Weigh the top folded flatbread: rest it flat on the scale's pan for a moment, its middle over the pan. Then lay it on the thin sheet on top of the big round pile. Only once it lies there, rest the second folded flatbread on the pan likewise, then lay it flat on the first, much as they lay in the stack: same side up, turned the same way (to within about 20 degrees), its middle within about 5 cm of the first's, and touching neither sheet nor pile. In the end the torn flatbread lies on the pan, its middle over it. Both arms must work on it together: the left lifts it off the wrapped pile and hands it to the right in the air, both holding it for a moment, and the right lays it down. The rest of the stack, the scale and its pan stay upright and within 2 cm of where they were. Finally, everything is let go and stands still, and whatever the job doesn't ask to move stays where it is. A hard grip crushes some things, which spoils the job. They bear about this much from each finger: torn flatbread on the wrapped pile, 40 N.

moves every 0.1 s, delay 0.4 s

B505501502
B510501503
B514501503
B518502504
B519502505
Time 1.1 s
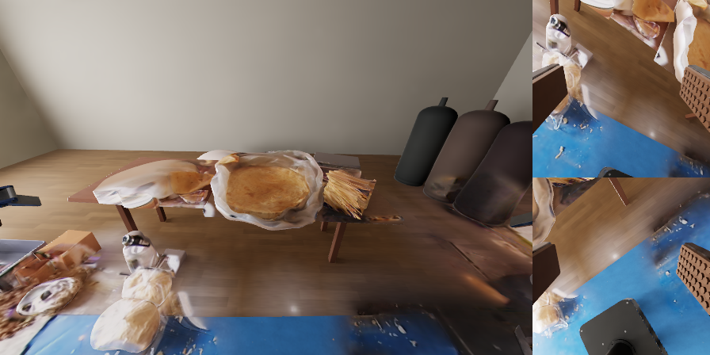C529 R628563312501582557580533451076 L367564326497564577585461535075 E500528

B519502505
B519502505
B519502504
B519502504
B519502505
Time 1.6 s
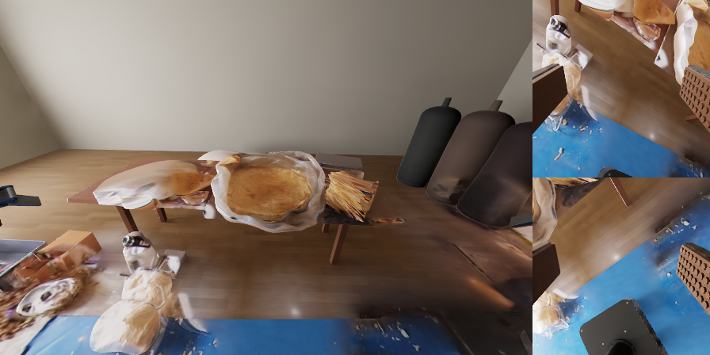C529 R627566313501582557580533450076 L366567328498564577585461535075 E500528

B519502505
B520502504
B520502504
B520502505
B519502505
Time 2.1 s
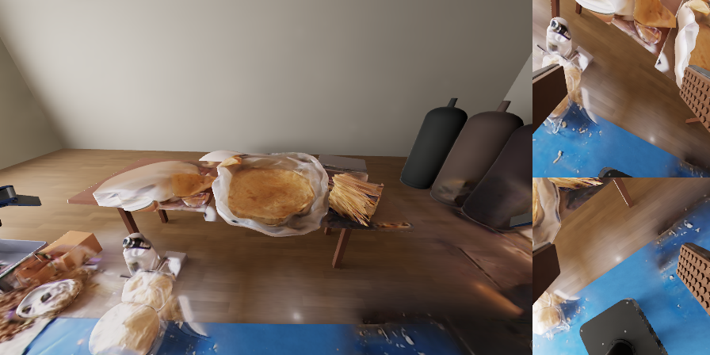C529 R627565318501582557580533450076 L367567333498564577585461535075 E500528

B519502505
B519502505
B519502504
B519502504
B519502504
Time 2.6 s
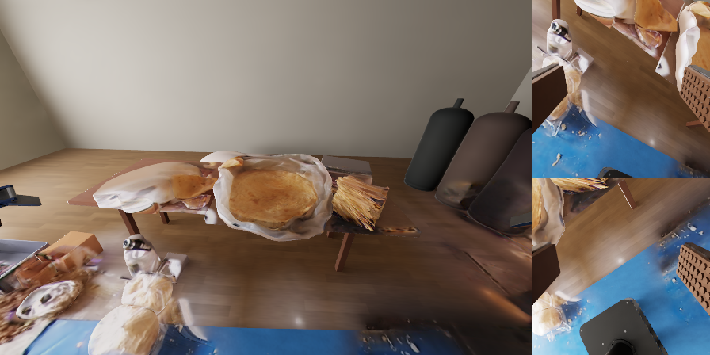C529 R626566313502582557579533449076 L366567330499564577585461534075 E500528

B519502504
B519502505
B520502505
B520502505
B520502505
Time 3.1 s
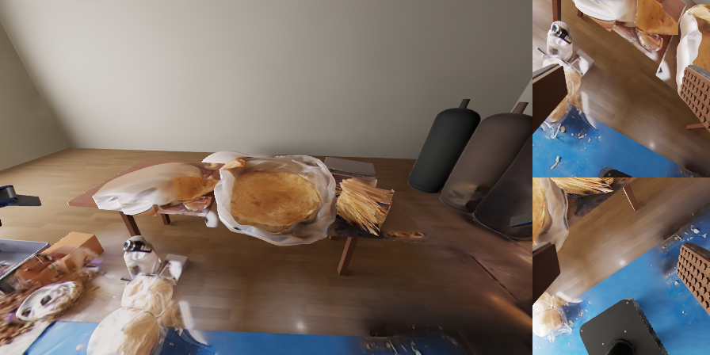C529 R630565313502582557579533449076 L369566333499564577586461534075 E500528

B519502505
B519502504
B519502504
B519502504
B519502505
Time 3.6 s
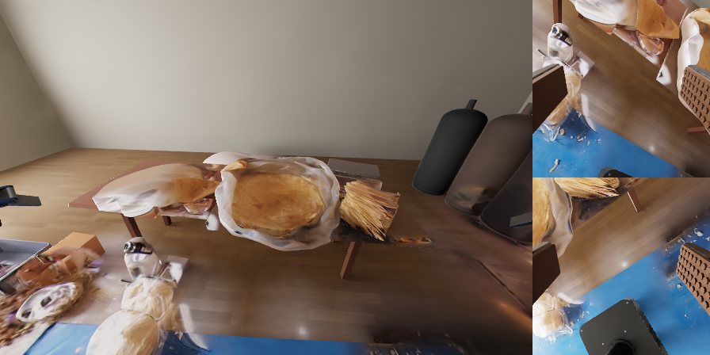C529 R628566312502582557580533450076 L367568329498564577585461534075 E500528

B519502505
B519502505
B519502505
B520502504
B520502504
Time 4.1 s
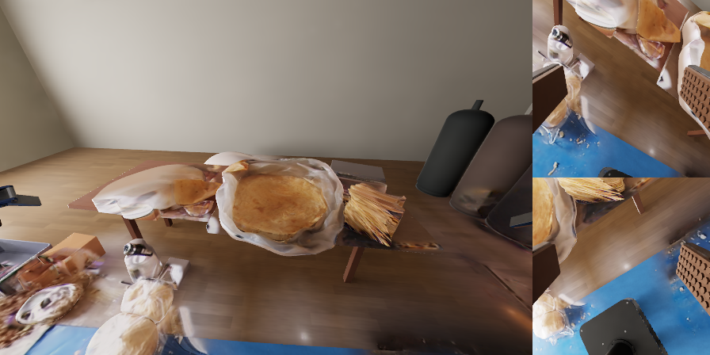C529 R628564312502582557579533449076 L368565330499564577585461534075 E500528

B520502504
B519502504
B519502505
B519502505
B519502505
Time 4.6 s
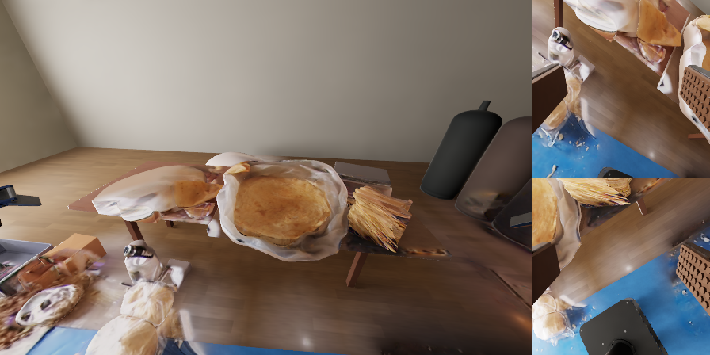C529 R630565314502582557579533449076 L370566333499564577586461534075 E500528

B519502505
B519502505
B519502504
B520502504
B520502504
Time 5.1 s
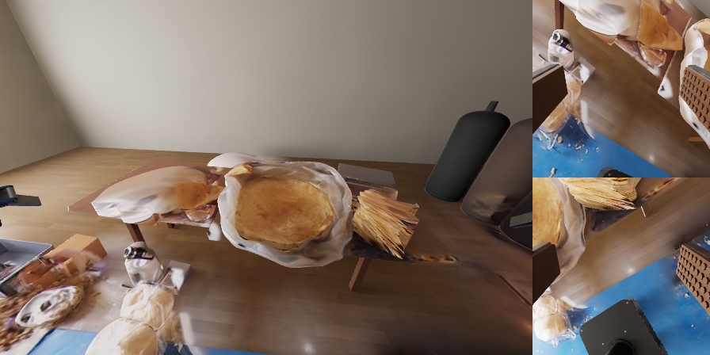C529 R623569314501582557580533450076 L363570330498564577585461535075 E500528

B520502504
B519502505
B519502505
B519502505
B519502505
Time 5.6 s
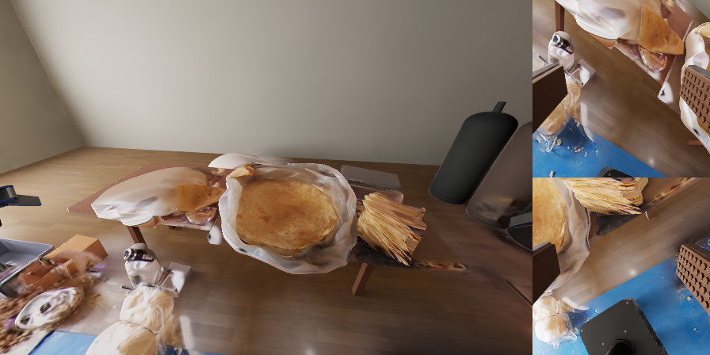C529 R627565314501582557580533450076 L367566330498564577585461535075 E500528

B519502505
B519502504
B519502504
B520502504
B520502505
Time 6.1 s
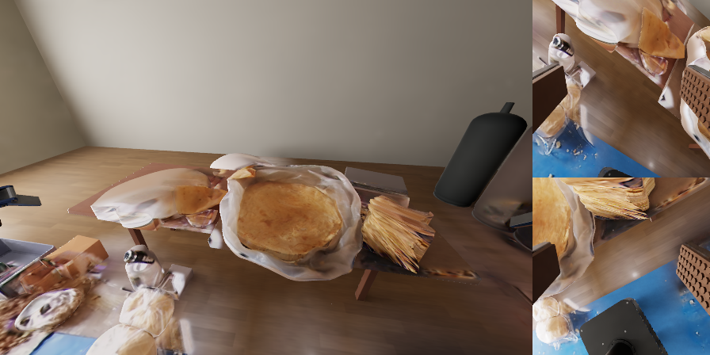C530 R628567311502582557579533449076 L367568330499564577585461534075 E500528

B520502505
B519502505
B519502505
B519502504
B519502504
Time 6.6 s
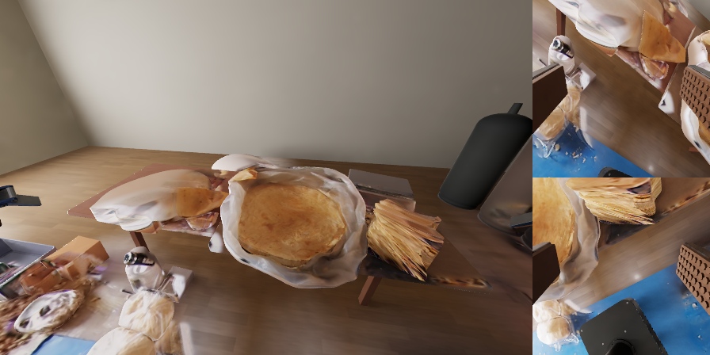C529 R626563312501582557580533450076 L365564328498564577585461535075 E500528

B519502505
B519502505
B520502504
B520502504
B520502505
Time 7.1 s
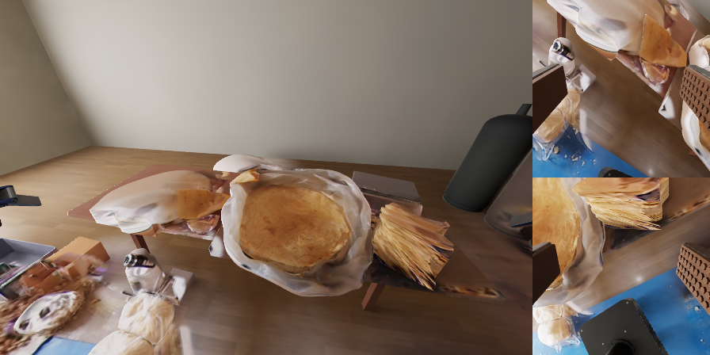C529 R626566310502582557579533449076 L366567329499564577586461534075 E500528

B519502505
B519502505
B519502505
B519502504
B519502504
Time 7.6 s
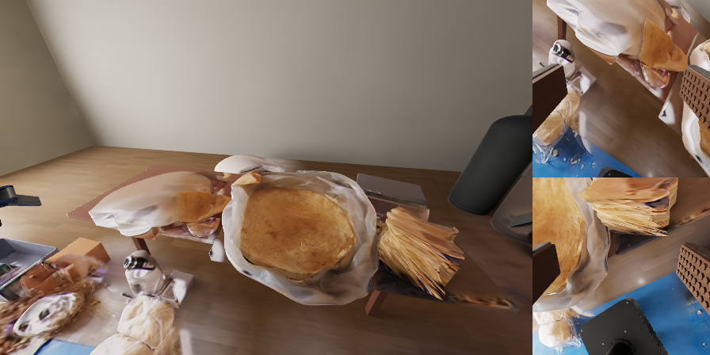C529 R627567316500582557581533451076 L366568328497564577585461536075 E500528

B519502505
B519502505
B520502505
B520502505
B520502504
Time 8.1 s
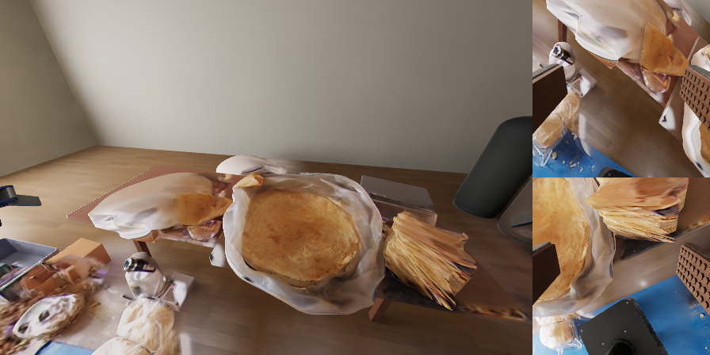C529 R627565310502582557580533450076 L367567327498564577585461534075 E500528

B520502504
B519502504
B519502505
B519502505
B519502505
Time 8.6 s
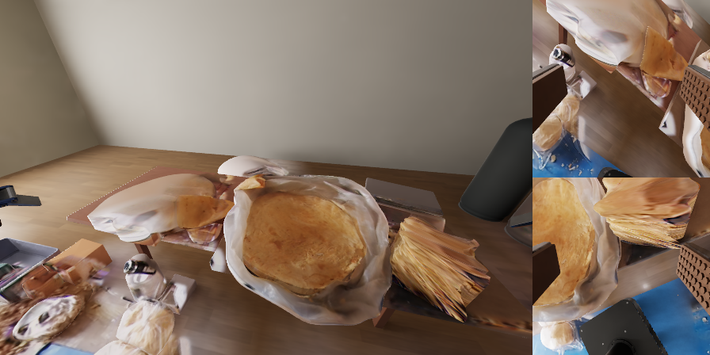C529 R629565316501582557580533450076 L368566333498564577585461535075 E500528

B519502505
B519502504
B519502504
B520502504
B520502504
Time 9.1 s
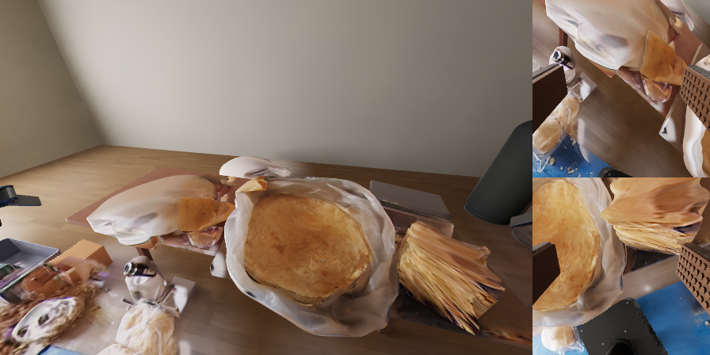C529 R628561317501582557580533451076 L367562330497564577585461536075 E500528

B520502505
B520502505
B519502505
B519502505
B519501504
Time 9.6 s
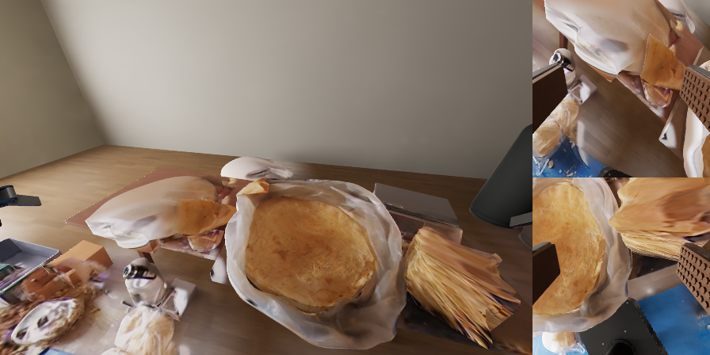C529 R625565315501582557580533450076 L365567330498564577585461535075 E500528

B519501504
B519501504
B519502505
B519502505
B520502505
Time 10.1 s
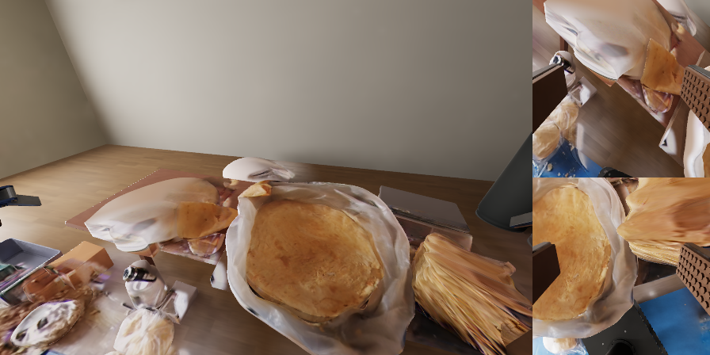C528 R627566313502582557579533449076 L367567332499564577586461534075 E500528

B515502503
B510501502
B505501501
hold
hold
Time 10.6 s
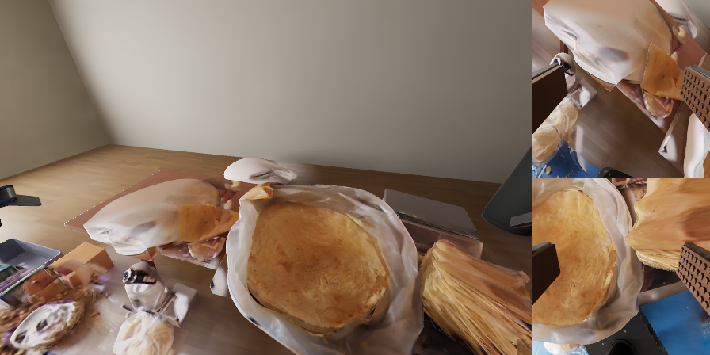C529 R626567312502582557580533450076 L365568330498564577585461534075 E500528

E340578
E340578
E382535
E452504
E491501
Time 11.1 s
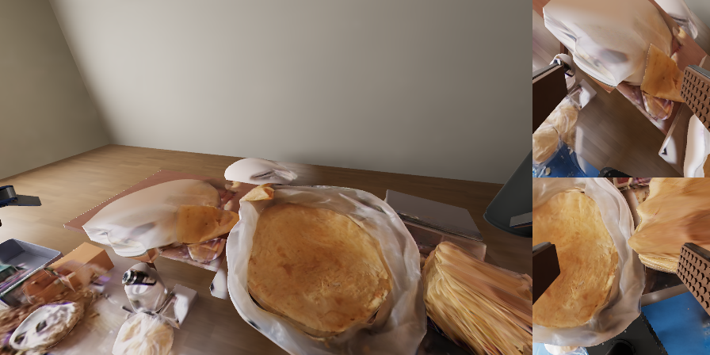C529 R626565313502582557580533449076 L366567331499564577585461534075 E494531

hold
hold
R505500510498501499500
R510501520496502497500
R518503533496502494500
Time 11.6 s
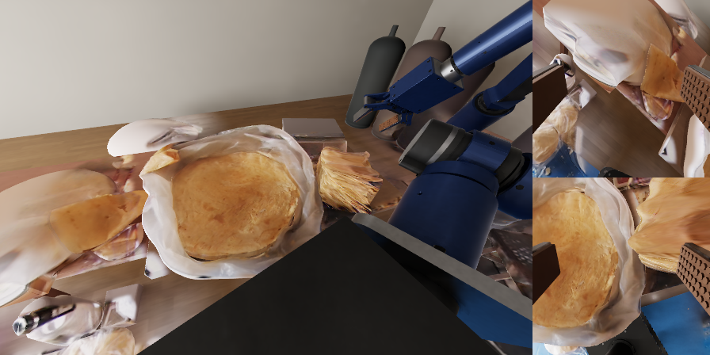C545 R562560365471582549594533499076 L331561243458564565555461574075 E468544

R523504542497501493500
R524506545498500491500
R524506547500497490500
R525506548503496489500
R525506548504495488500
R522505541504495489500
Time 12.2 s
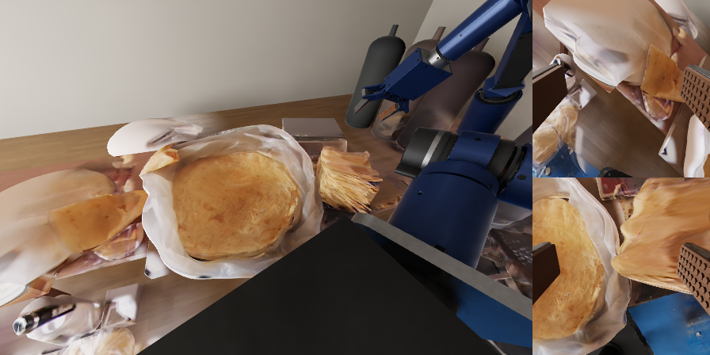C545 R570560383480586546597523499076 L331561243458564565555461574075 E468544

R518505535504496491500
R513504526503497494500
R511503518502498496500
R506501509
R502501502
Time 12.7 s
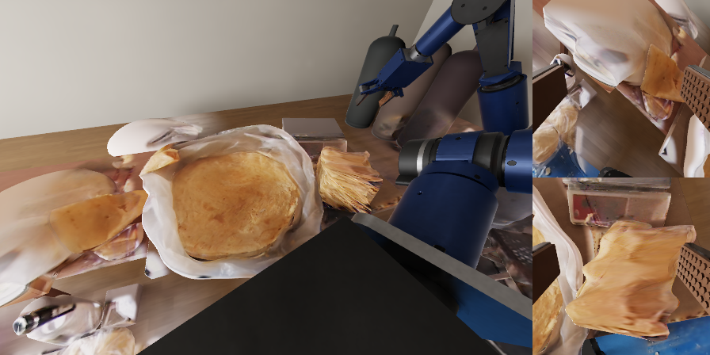C545 R581562407491585552599504510076 L331561243458564565554461574075 E468544

hold
hold
R503515507499502501460
R505531513499503502460
R511548518498506503460
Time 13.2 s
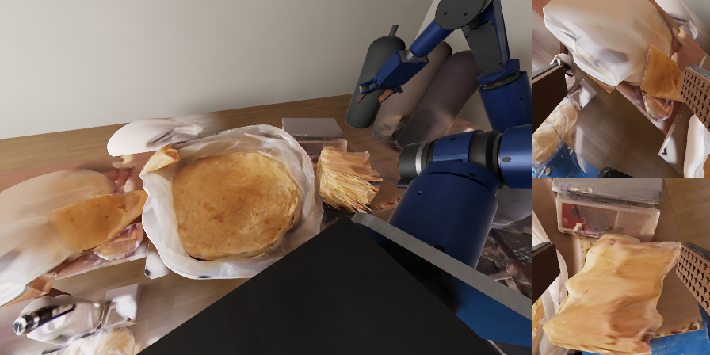C545 R583563412493584553599501512076 L331561243458564565554461574075 E468544

R514559522498508504460
R517564521497508503469
R518564520496508503482
R518564521496508503500
R517565521497508503500
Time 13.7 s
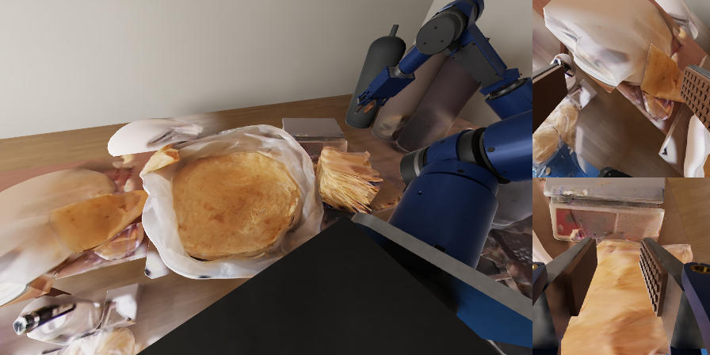C545 R585579421491583554600507505018 L331561243458564565554461574075 E468544

R514564519497507502500
R512563517497505502500
R506550510498503501500
R502539503
R498526501
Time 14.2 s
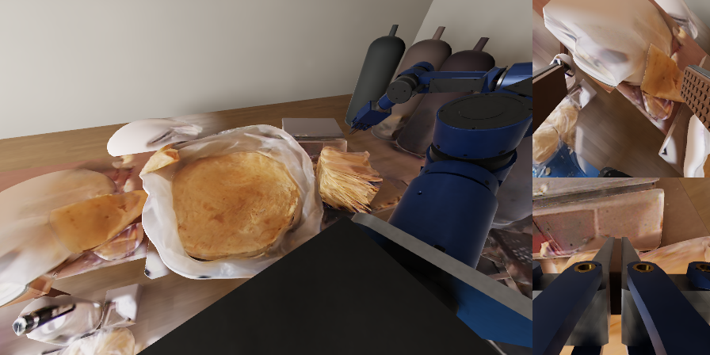C545 R591610435492584553598516490000 L331561243458564565554461574075 E468544

R499520500
R499510500
R500504499
hold
hold
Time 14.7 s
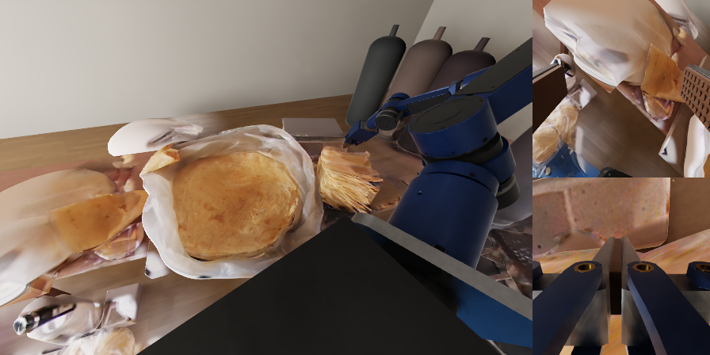C545 R592628439493585553598517487000 L331561243458564565554461574075 E468544

R500501500
R500502500
R500502499
R499502499
R499503499
R500503499
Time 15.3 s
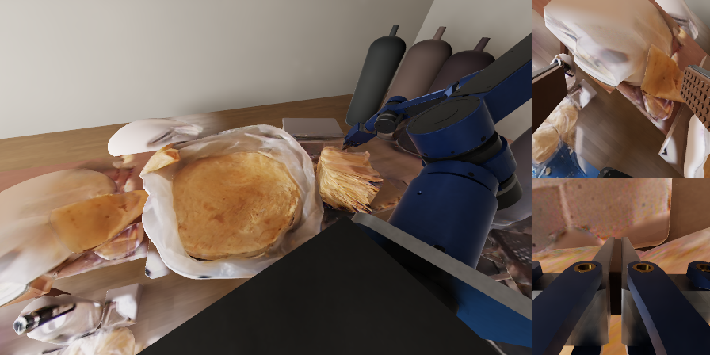C545 R592629438493585552598516487000 L331561243458564565554461574075 E468544

R500503499
R499503500
R499503500
hold
R500502499
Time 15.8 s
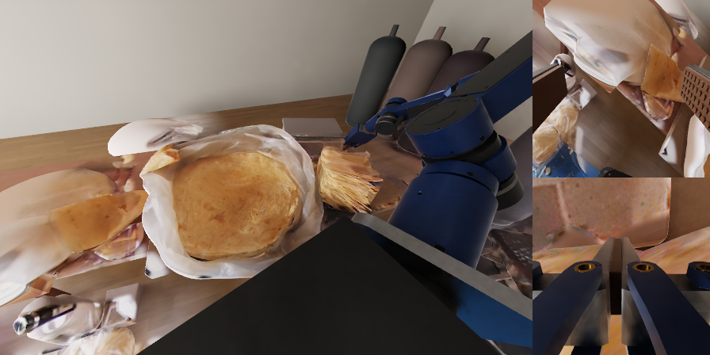C545 R592630438493585552598516487000 L331561243458564565554461574075 E468544

R500502499
R500502499
R499503500
R499503499
R499503499
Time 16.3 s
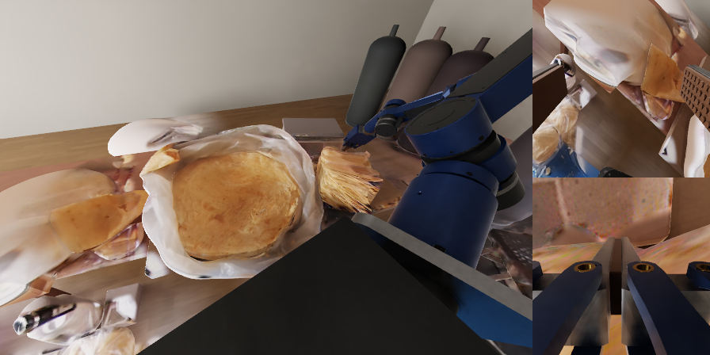C545 R592631438493585552598516487000 L331561243458564565554461574075 E468544

R500503499
R500500500
R500500500
hold
R500500499
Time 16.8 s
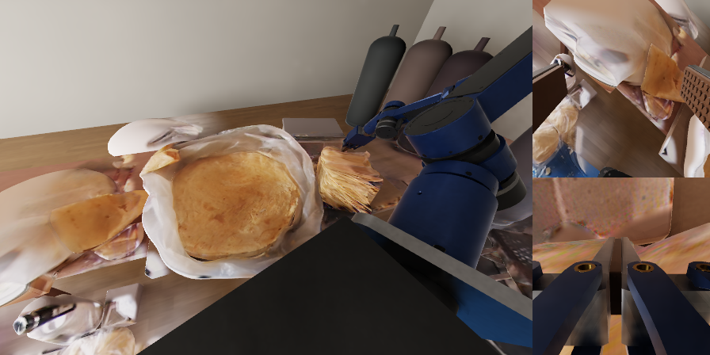C545 R592632438493585552598516487000 L331561243458564565554461574075 E468544

hold
R501498506
R502497513500501500500
R502501519499504500500
R501505524499504499500
R500508525499504499500
R500509524499505500500
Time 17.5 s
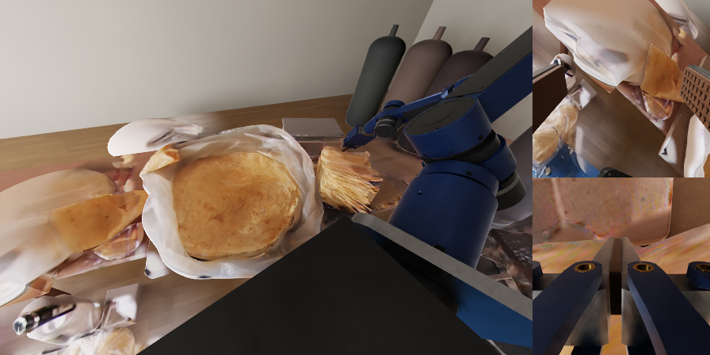C545 R593632440494585552598516487000 L331561243458564565554461574075 E468544

R498508513
R497507503
R499506499
R500505499
R500501495
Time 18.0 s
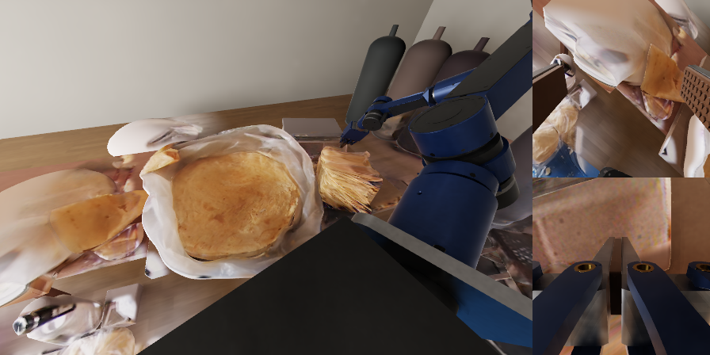C545 R593635451498586551597515478000 L331561242458564565554461574075 E468544

R499498491
R499497487
R500496484
R500495483
R499495483
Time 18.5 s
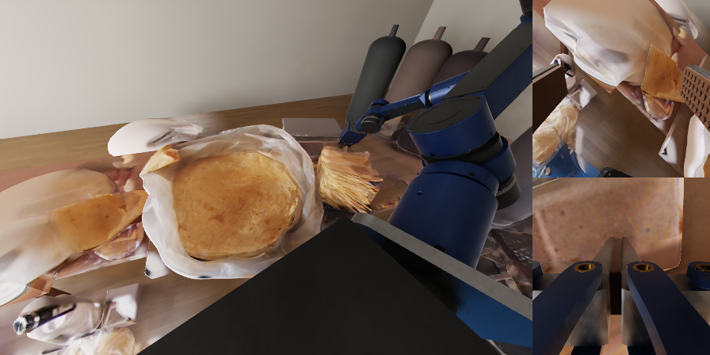C545 R592637449498586551597515479000 L331561242458564565554461574075 E468544

R499496483
R499496483
R500496485
R500497487
R500498490
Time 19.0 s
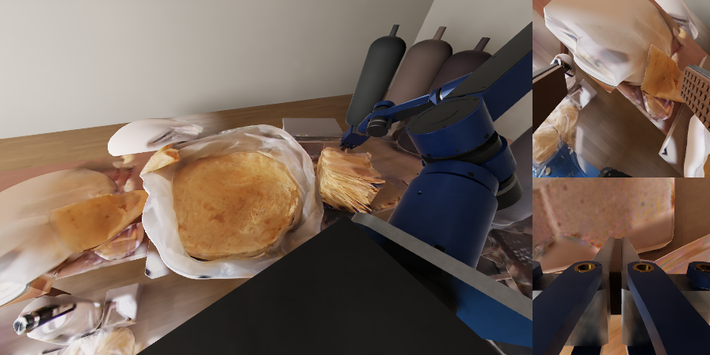C545 R591635441498586551597515479000 L331561243458564565554461574075 E468544

R500498493
R501493499
R502489504
R504481511500500500520
R506473515501500500520
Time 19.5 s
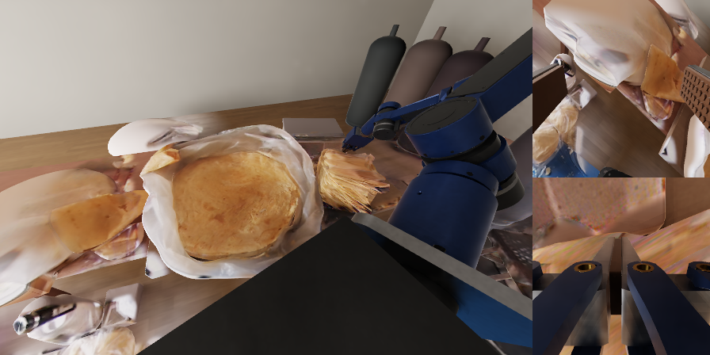C545 R592633435498586551597514479000 L331561243458564565554461574075 E468544

R509477495504504508540
R515485474506507514529
R518487464506509513518
R513484464506509513505
R509486466505508512500
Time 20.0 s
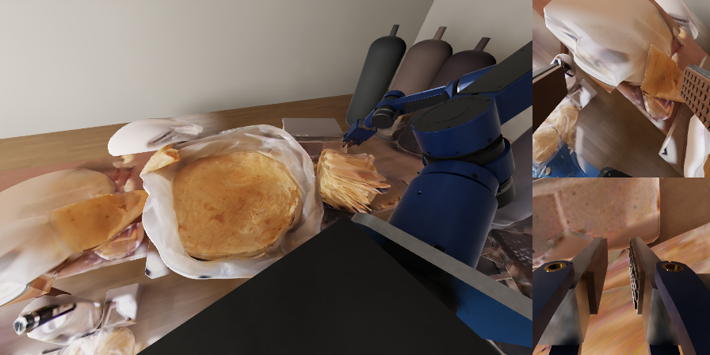C545 R592624437494585553596520479025 L331561242458564564554461574075 E468544

R508488469505509512500
R508492471505509512500
R512497471503509510500
R514499470502508508500
R515498469502507507500
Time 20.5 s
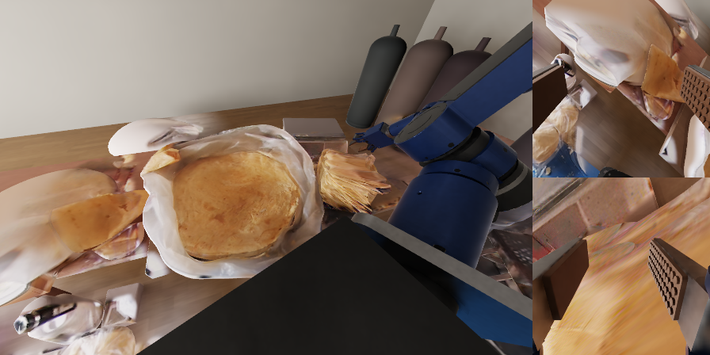C545 R596616420481574565582548469043 L331561243458564565554461574075 E468544

R514497466502506507500
R513495464501505507500
R510493462500505508500
R507490461500505508500
R506486461501506509500
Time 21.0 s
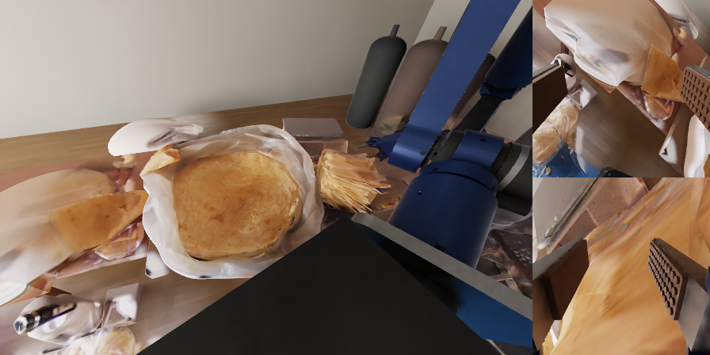C545 R600611406477564573567565464043 L331561242458564565554461574075 E468544

R505483461502507511500
R507479462505510512500
R510475463507513513500
R513480467510515513500
R515485470512516512500
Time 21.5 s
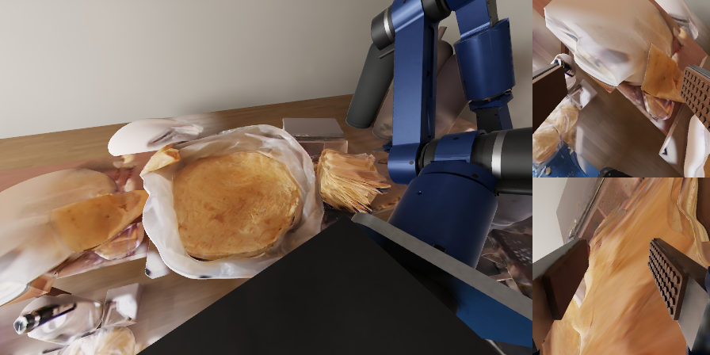C545 R602603387472556578551578462043 L331561242458564565554461574075 E468544

R510498471512517512500
R506509471511518512500
R495519472508517513500
R486528473506516513500
R471532476504514514500
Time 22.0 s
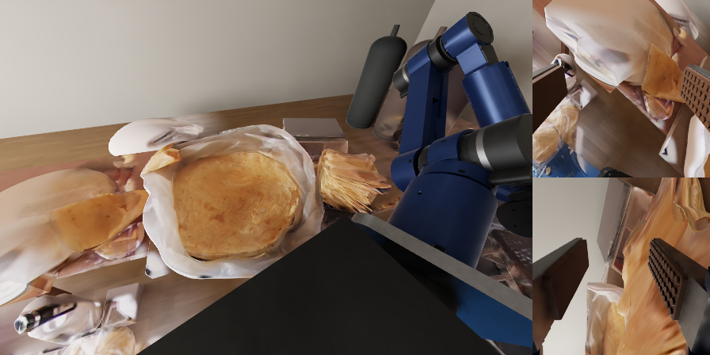C545 R608594370484534593523593470043 L331561242458564565554461574075 E468544

R460535477501513515500
R459527483499509513500
R461520487499506511500
R470513492499504507500
R477509494499503506500
